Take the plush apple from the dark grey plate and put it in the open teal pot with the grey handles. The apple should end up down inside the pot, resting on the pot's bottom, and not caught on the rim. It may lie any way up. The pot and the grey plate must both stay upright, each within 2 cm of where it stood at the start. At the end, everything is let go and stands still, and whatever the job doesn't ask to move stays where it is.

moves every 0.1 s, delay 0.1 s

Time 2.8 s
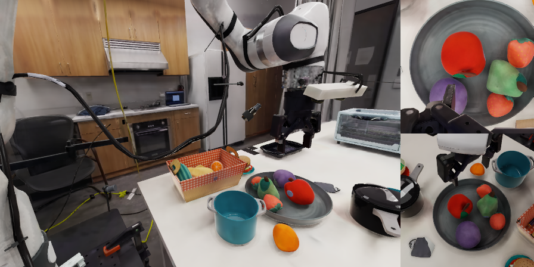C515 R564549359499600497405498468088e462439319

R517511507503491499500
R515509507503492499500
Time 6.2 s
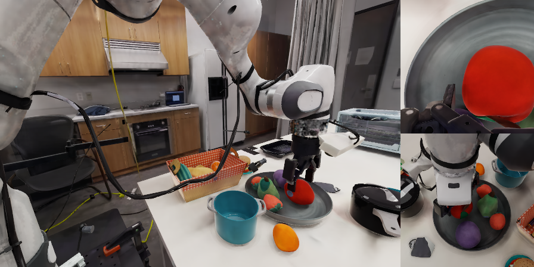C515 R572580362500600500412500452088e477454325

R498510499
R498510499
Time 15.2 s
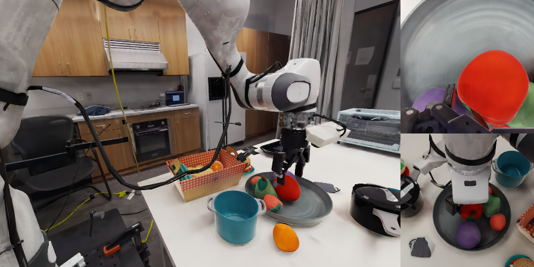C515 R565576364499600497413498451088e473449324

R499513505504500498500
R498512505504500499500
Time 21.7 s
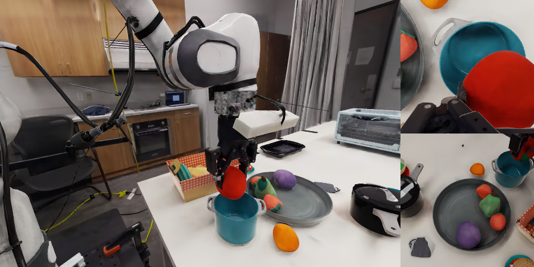C515 R515559341497600500414498450067e430425299

R508496500500502497490
R508496500500502497490
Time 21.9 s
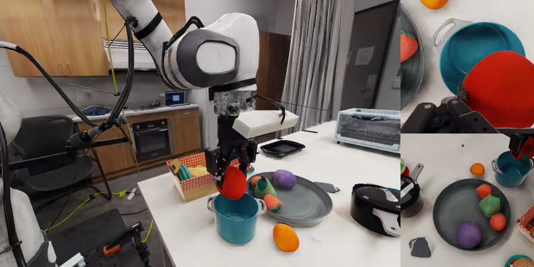C515 R516558340498600500413498450067e429425298

R506497500500502498490
R505498500
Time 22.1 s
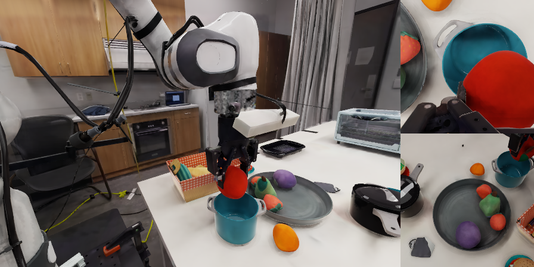C515 R516558340500600500413500451067e429425298

R503499501
hold
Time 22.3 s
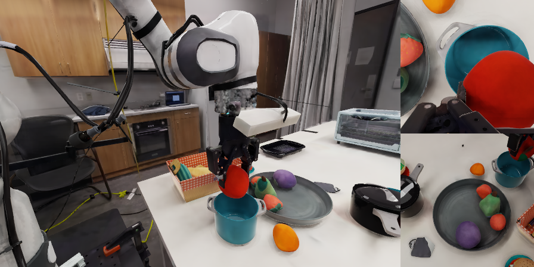C515 R517558340500600500413500451067e429425298

hold
hold
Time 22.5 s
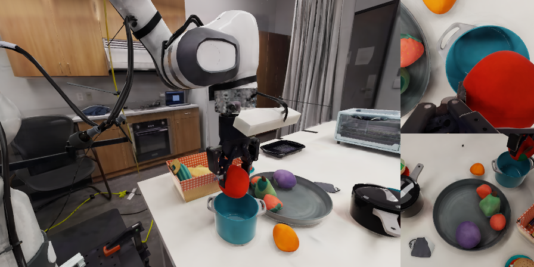C515 R517558340500600500413500451067e429425298

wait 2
R502515500
R503530501
R502530501
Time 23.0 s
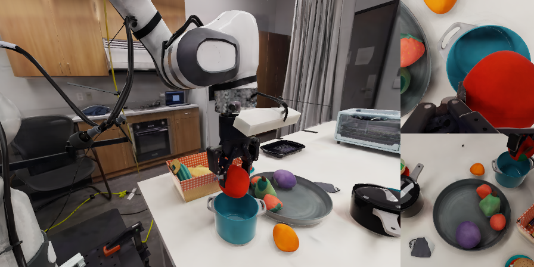C515 R518559341501600500413501452067e431425299

R500540500
R499541500
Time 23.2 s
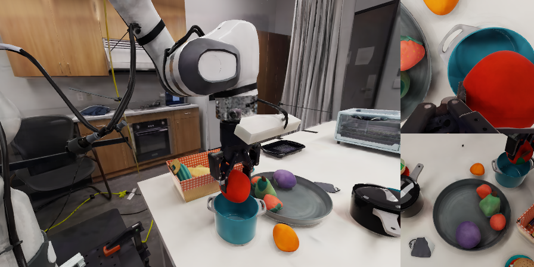C515 R518563341501600500413501451067e434426301

R499541500
R498538500
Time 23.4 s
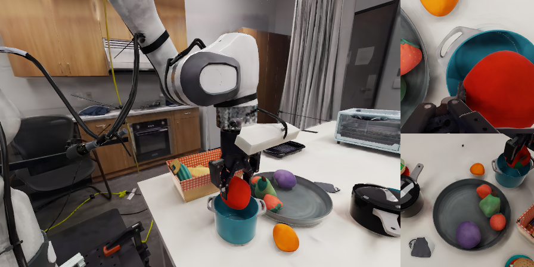C515 R518569341501600499413501451067e438426303

R498530500
R498525501
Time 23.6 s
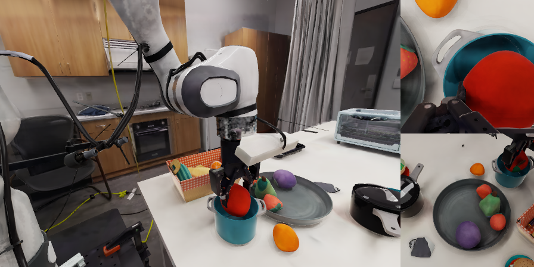C515 R518573340501600499413500451067e441427305

R498521501
R498518501
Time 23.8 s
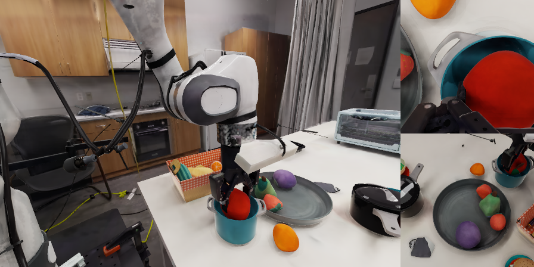C515 R518576340501600499412500452067e443428307

R498517501
R498516501
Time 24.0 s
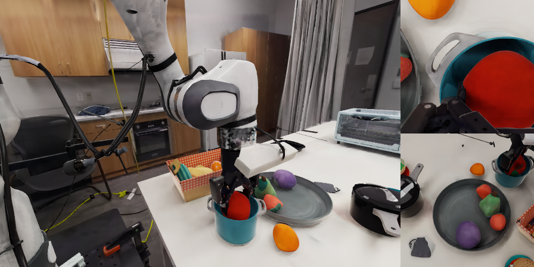C515 R518578340501600499412500452067e445429308

R498515501
R498515501
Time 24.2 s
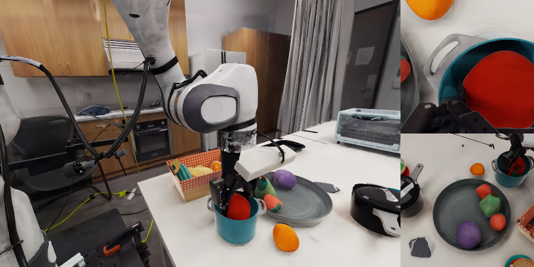C515 R518579340501600499412500452067e446429308

R498514501
R498511501
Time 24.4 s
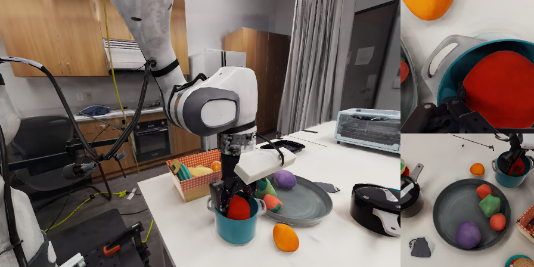C515 R518581340501600499412500453067e447430309

R498508501
R498506501
